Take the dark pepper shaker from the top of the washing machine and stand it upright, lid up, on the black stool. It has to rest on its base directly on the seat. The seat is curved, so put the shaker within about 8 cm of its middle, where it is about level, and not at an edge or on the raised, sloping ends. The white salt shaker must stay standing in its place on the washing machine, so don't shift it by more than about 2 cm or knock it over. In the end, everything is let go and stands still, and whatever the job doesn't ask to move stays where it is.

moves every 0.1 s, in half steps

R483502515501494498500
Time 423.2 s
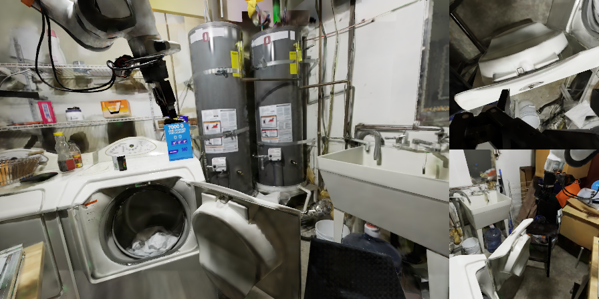C509 R453497396514597520451489586083e365410296

R465504531503486497500
R434506560507474494500
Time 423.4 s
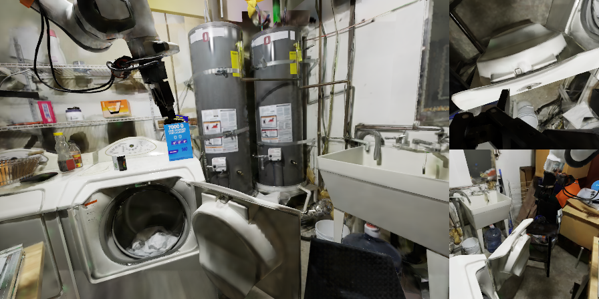C509 R451497398514597520448490585083e365410296

R409508584510464491500
R386510603512456490500
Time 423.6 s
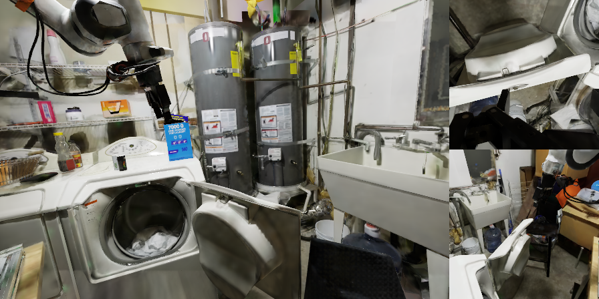C509 R444498405514596523441489580083e365410296

R372510613514450490500
R367512619516448489500
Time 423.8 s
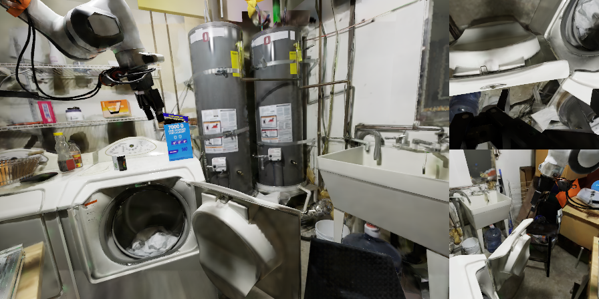C509 R434499413513595528431489572083e365410296

R368512621516446489500
R370514622515446487500
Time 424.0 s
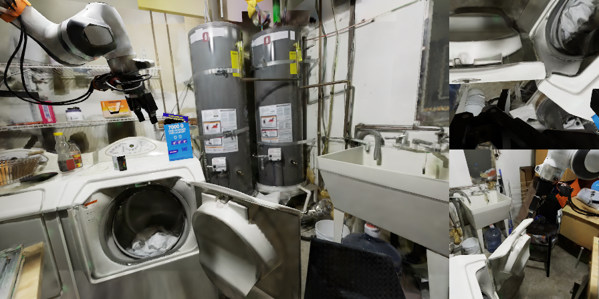C509 R424499422512594533422489561083e366410297

R372516621513446488500
R371516626514446490500
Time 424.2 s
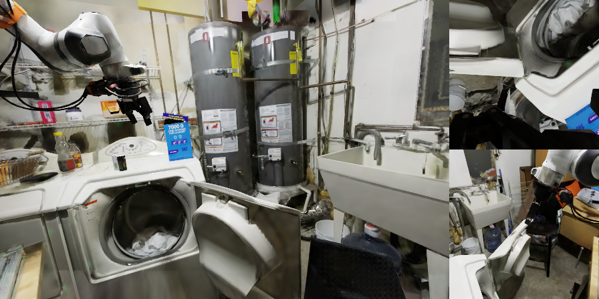C509 R414501430511592537414490550083e367410299

R370514628514446490500
R372510634514446490500
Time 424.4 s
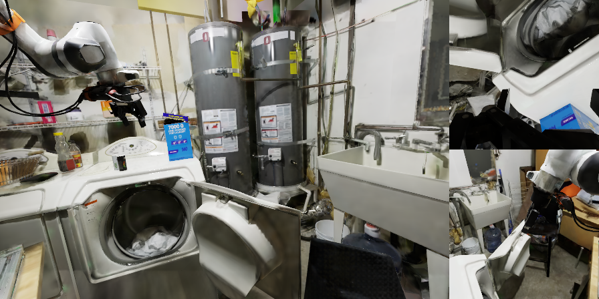C509 R404502438508591541408492537083e369409303

R371510638514444490500
R371510640514444490500
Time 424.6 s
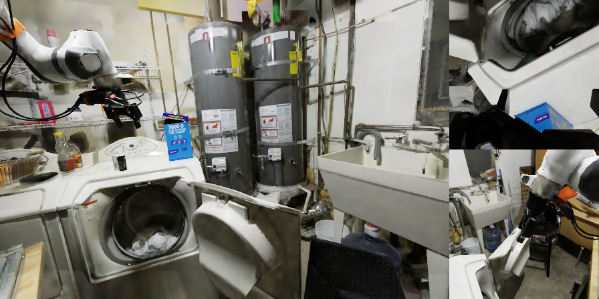C509 R393503447505589545403493524083e371409309

R372510642514444490500
R384510633512450490500
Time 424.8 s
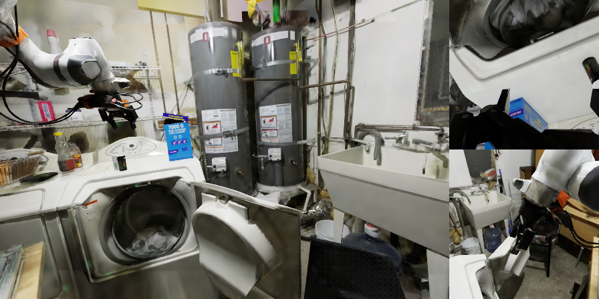C509 R383504455501588548401495511083e373410315

R394510624512454490500
R417506604510462493500
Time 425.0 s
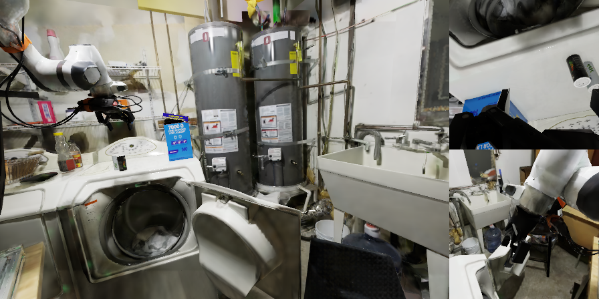C509 R375505463497587550400497500083e374411322

R434504589509468493500
R456500566507478494500
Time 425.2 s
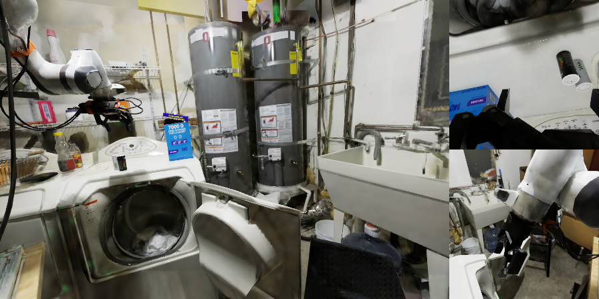C509 R370506468495586551400498493083e376412326

R471496552507484496500
R483494536505490496500
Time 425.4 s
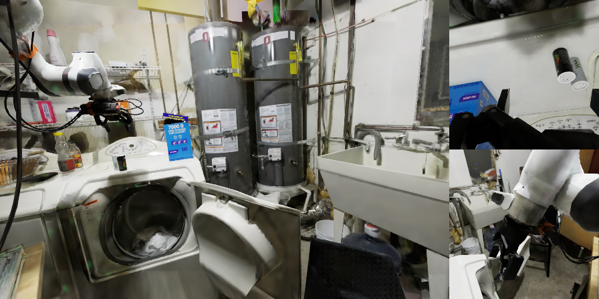C509 R368506471494586551401499490083e376413329

R493494525503492497500
R495492518503494497500
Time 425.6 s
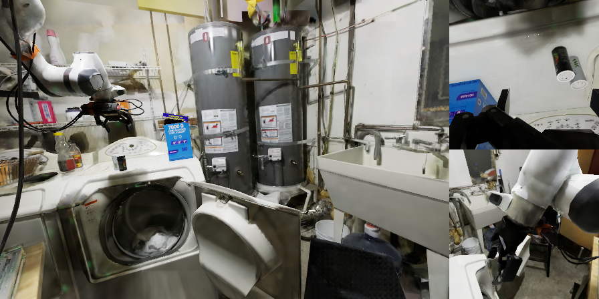C509 R368506472493586551401499489083e377413330

R496492516503496497500
R497492513
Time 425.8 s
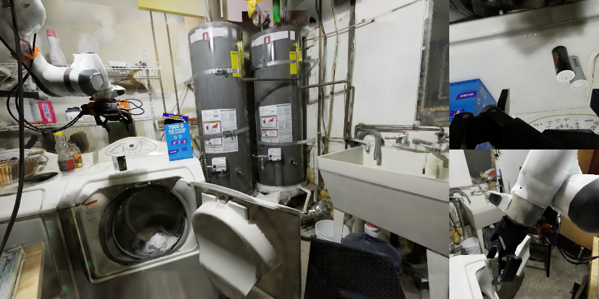C509 R368506472493586551401499488083e377413330

R497494513
R497494511
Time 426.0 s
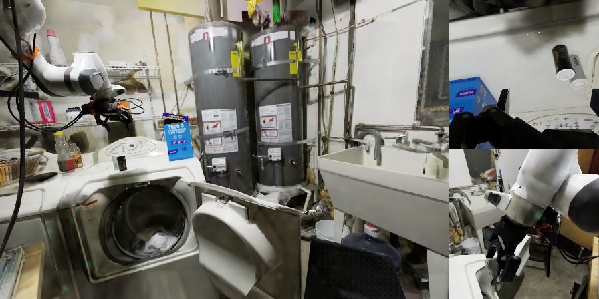C509 R368506472493585552401500487083e377413330

R498496509
R500498506
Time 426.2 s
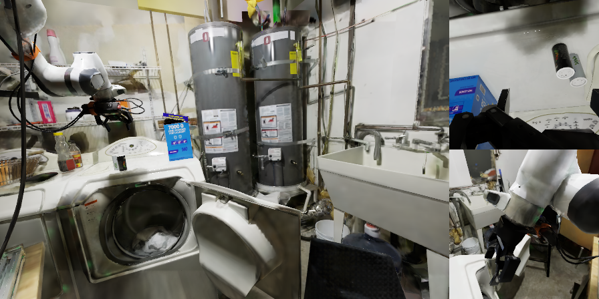C509 R367505473493585552401500487083e377413331

hold
hold
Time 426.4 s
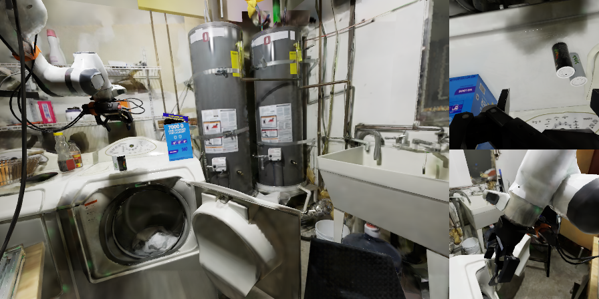C509 R367505474493585552401500487083e377413331

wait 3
R491512511498494501500
R482524524498486499500
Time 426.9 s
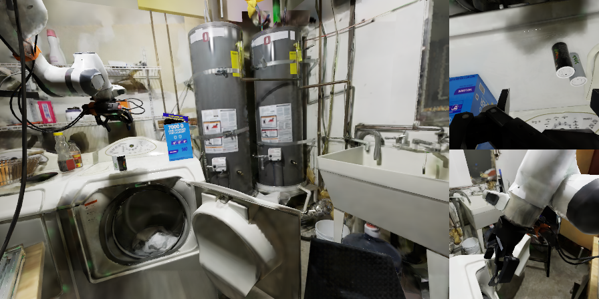C509 R367506474493585552401501486083e377413332

R462546550496474499500
R447566575491464498500
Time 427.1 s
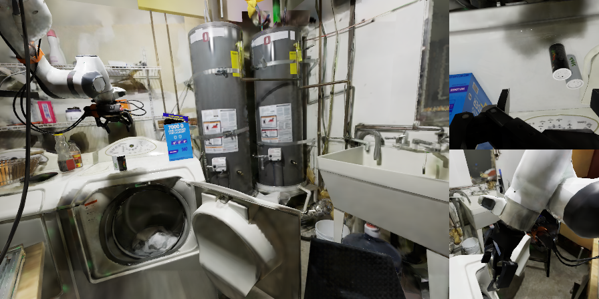C509 R365508477491585551402502480083e378415335

R435580593489456499500
R429588603487454497500
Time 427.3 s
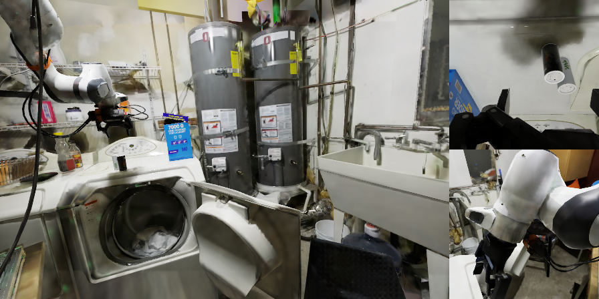C509 R360514482487587548405502470083e380419343

R429588608487452497500
R429586609487452497500
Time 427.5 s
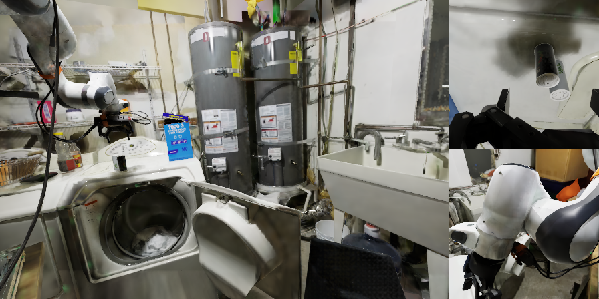C509 R355521489483588544409503459083e382425352

R437574599487456499500
R445564591490462501500
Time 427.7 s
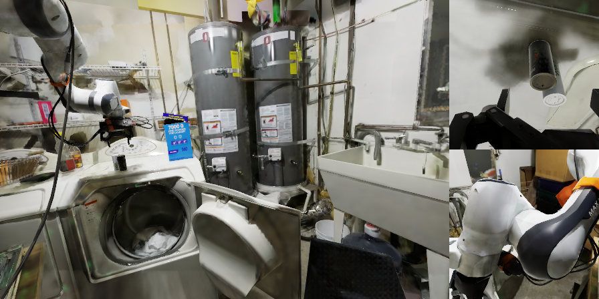C509 R350527495479589540414502449083e384431361

R456546573492470500500
R464532558492476500500
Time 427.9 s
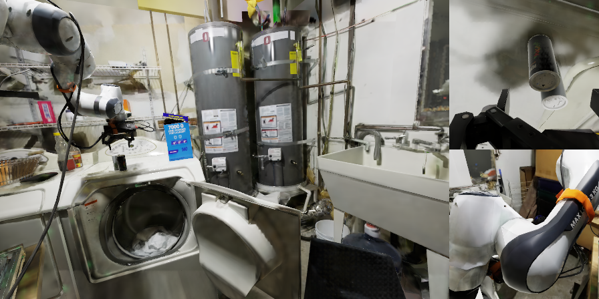C509 R347531500476590537418502443083e384437366

R474516541494482500500
R481506528494488502500
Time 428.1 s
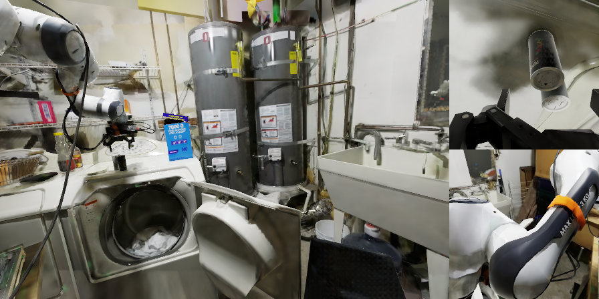C509 R346533503475590535420501440083e384441370

R488498516496492501500
R493496506496494501500
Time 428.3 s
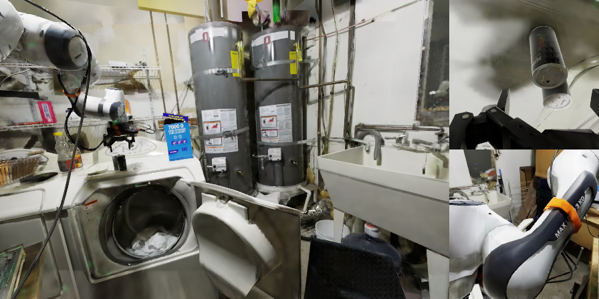C509 R345534505475590535421501439083e384443371

R496494501
R495494497
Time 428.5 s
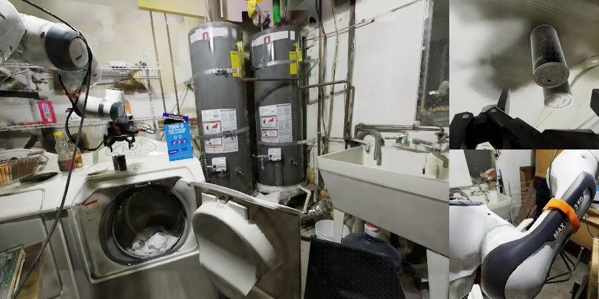C509 R345534505474590535421501439083e384443371

R495494497
R495494495
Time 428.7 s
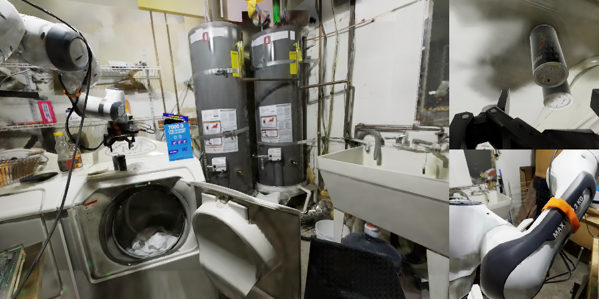C509 R345533505474590534421501438083e384443371

R497494497
R499496498
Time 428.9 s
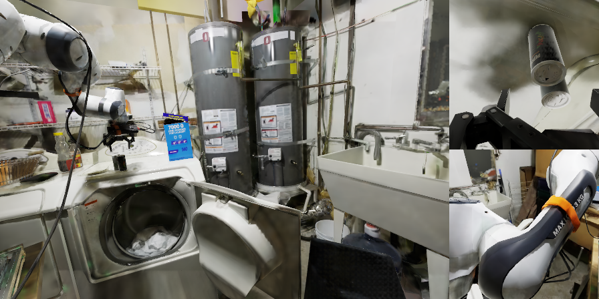C509 R345533505474591533422500438083e384443371

hold
hold
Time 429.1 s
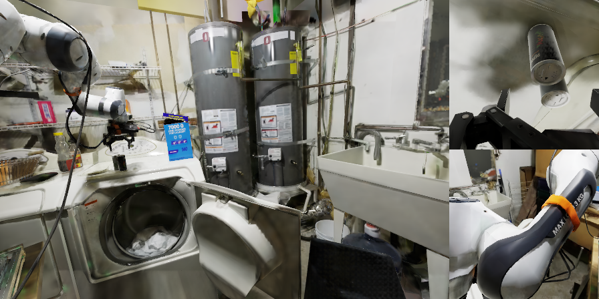C509 R345533505474591533422500437083e384444371

hold
hold
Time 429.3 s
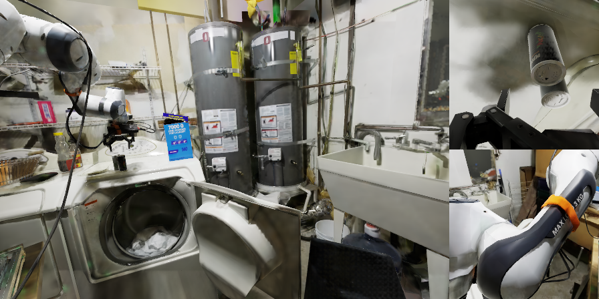C509 R345533505474591533422500437083e384444371

hold
hold
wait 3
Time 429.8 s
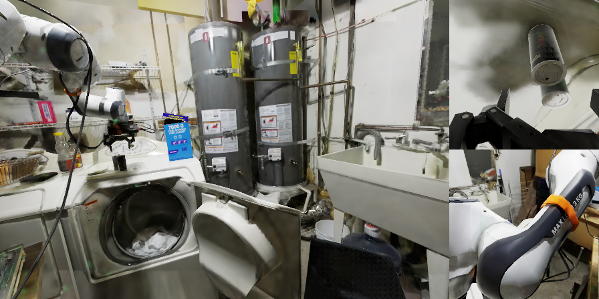C509 R345533505474591533422500437083e384444371

hold
R498520499500500500492
R498542501500500500492
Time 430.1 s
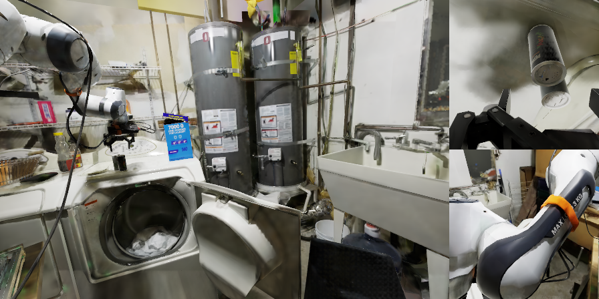C509 R345534505474591532422500437078e384444372

R498566501500500500494
R497582505
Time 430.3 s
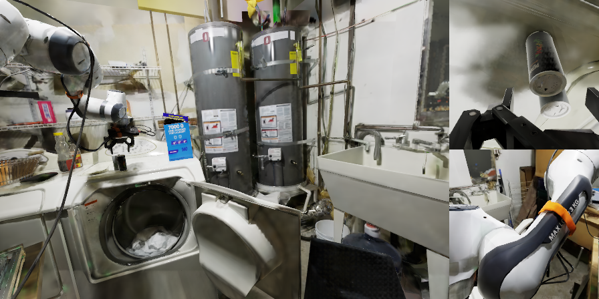C509 R344538504473591531422498437075e384446373

R498578509
R499568511
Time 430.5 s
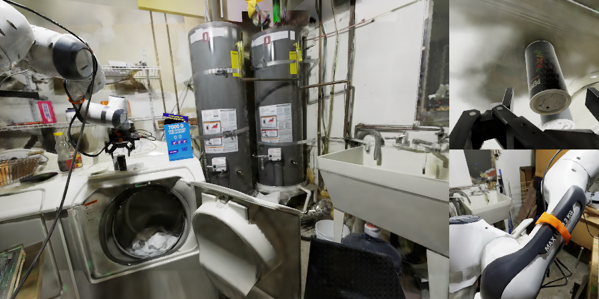C509 R344544504472591530422497437075e385448374

R501548510506502498500
R501530512505502496500
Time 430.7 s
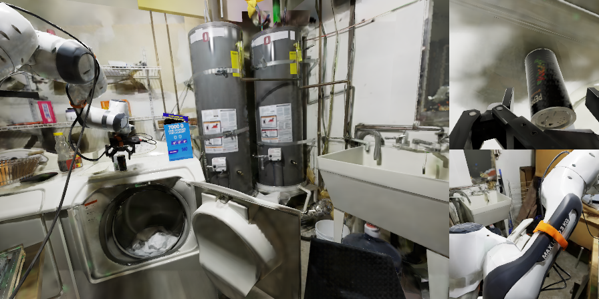C509 R344548504472591530422497437075e385450376

R503514512507502496500
R503504512507502496500
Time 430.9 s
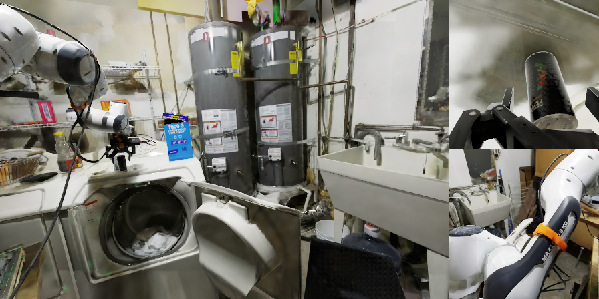C509 R344549504472591530422497437075e385451376

R503500512507502496500
R503502510505502496500
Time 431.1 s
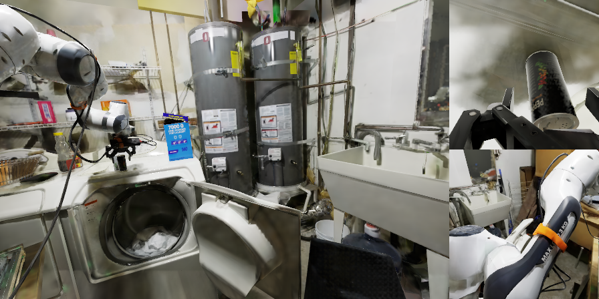C509 R344549504472591530422497437075e385451376

R503502510505502496500
R503502510505502496500
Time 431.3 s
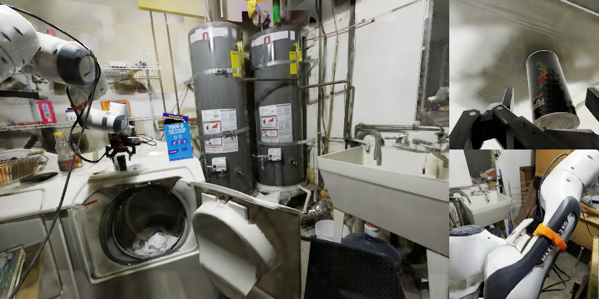C509 R344549504472591531422497437075e385451376

R502502508505502496500
R501502504
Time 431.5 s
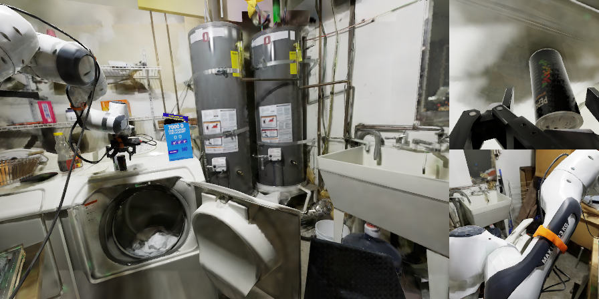C509 R344549505473591532422499437075e385451376

hold
hold
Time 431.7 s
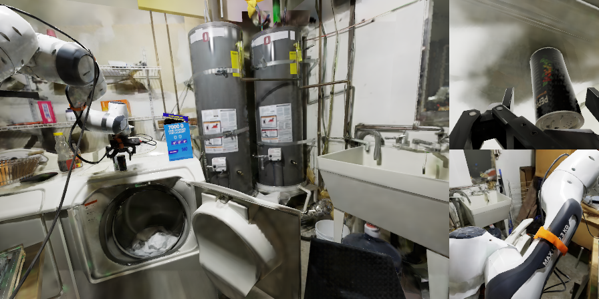C509 R344549506473591533422500437075e384451376

R501502498
R501500496
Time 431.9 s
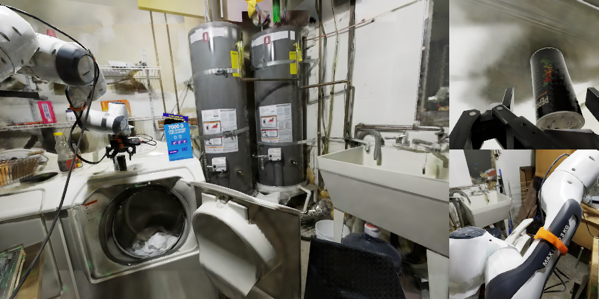C509 R344550506473591533422500437075e384451376

R501500496
hold
hold
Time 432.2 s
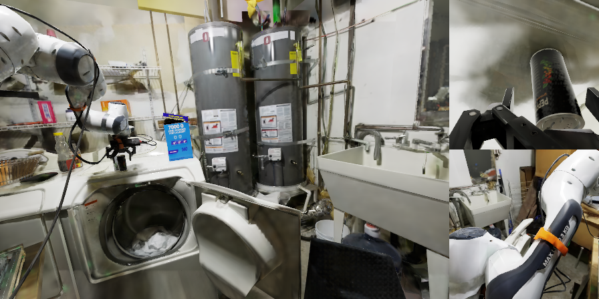C509 R344550505473591533422500438075e384451376

hold
hold
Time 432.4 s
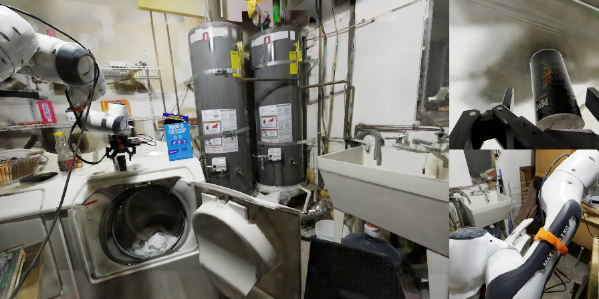C509 R344550505474591533422500438075e384451376

hold
hold
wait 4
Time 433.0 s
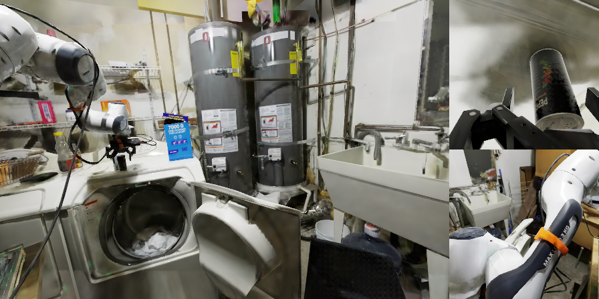C509 R344550505474591533422500438075e384451376

hold
hold
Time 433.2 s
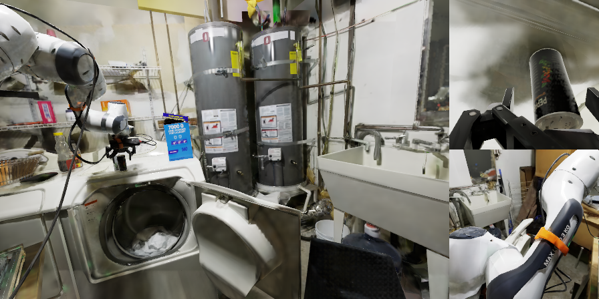C509 R344549505474591533422500438075e384451376

hold
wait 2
R500500500500500500460
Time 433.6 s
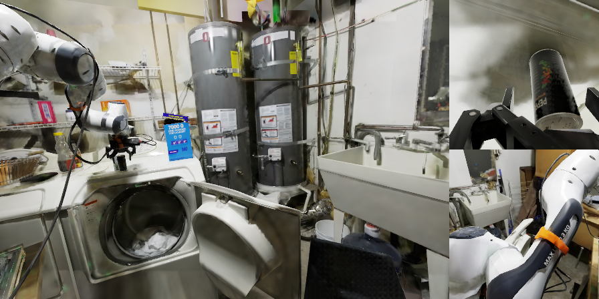C509 R344549505474591533422500438074e384451376

R500500500500500500460
R500500500500500500460
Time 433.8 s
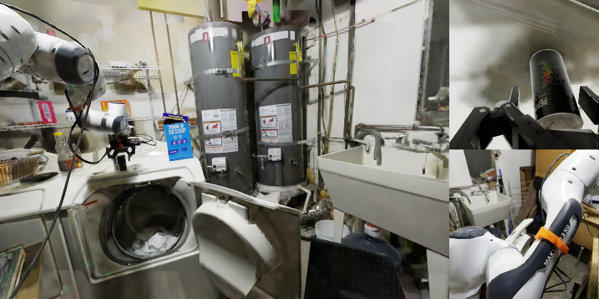C509 R344549505474591533422500438059e384451376

R500500500500500500460
R500500500500500500460
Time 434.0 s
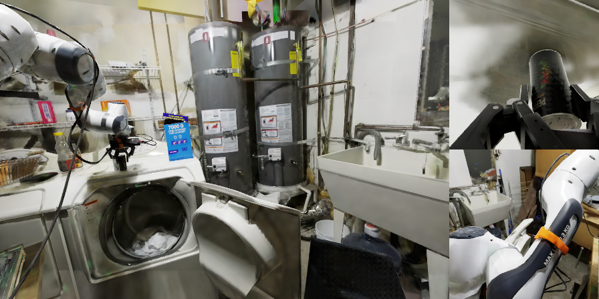C509 R344549505474591533422500438043e384451376

R500500500500500500460
R500500500500500500460
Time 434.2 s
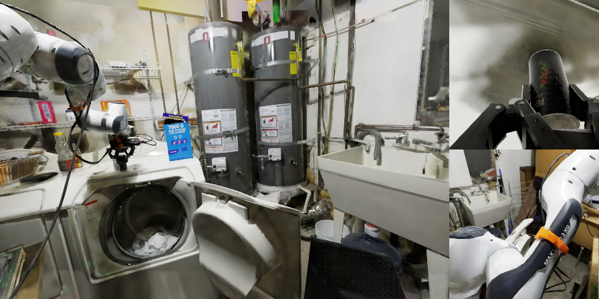C509 R344549505474591533422500438042e384451376

R500500500500500500460
R500500500500500500460
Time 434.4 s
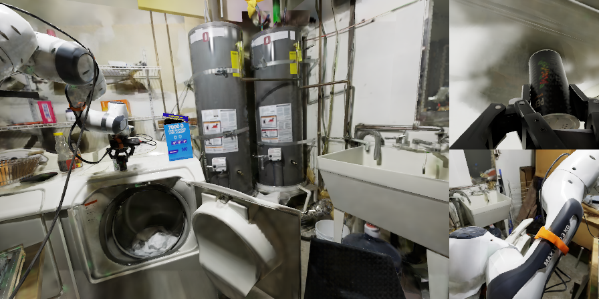C509 R344549505474591533422500438042e384451376

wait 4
R502480499
R505460496
R514424490
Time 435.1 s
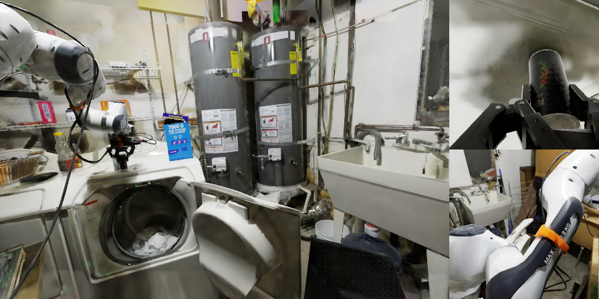C509 R345547506474590534421501438042e384449375

R519394480
R524382468
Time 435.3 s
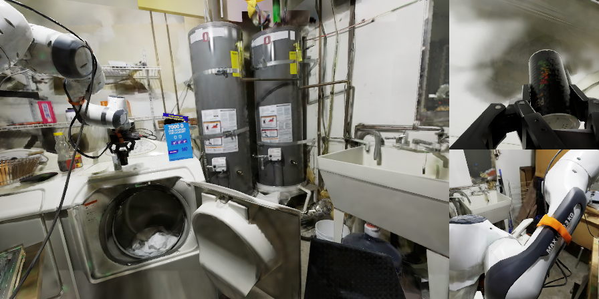C509 R347540506475590535421502438042e385446373

R528380461494498502490
R525402456492498502490
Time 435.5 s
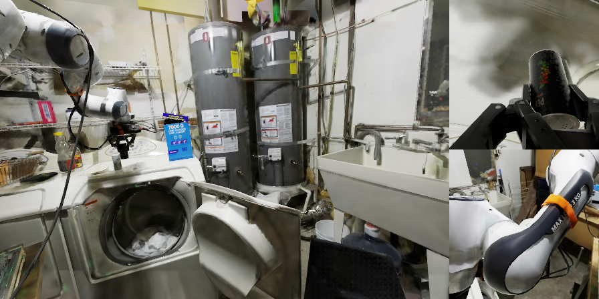C509 R350531504475590536421503439042e386441369

R523422456492498502490
R514450461495496504490
